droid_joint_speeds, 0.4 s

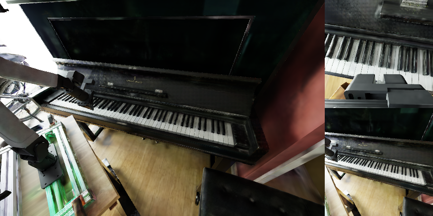R joints 38 96 50 -17 0 0, 261 209 37, 36 29 -89, 62 -78 -1, 0. Camera 229 -495 537, 48 54 -69, 72 -69 -4

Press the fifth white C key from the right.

[0.04, 0.10, 0.04, 0.00, 0.00, 0.00, 1.00]
